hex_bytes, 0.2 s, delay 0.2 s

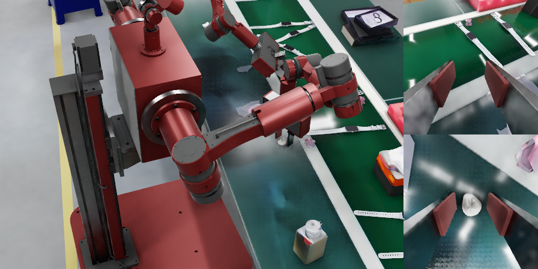R 268 1240 1309, 6 100 6, 67 0 -74, 42. L 298 1169 1557, 74 66 -14, -19 0 -98, 39. Base. Head 9 41. Camera 1260, 0 68 73, 100 0 0

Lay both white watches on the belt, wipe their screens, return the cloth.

8108047487FB8018078BC8008008008008008008F8800800800800800
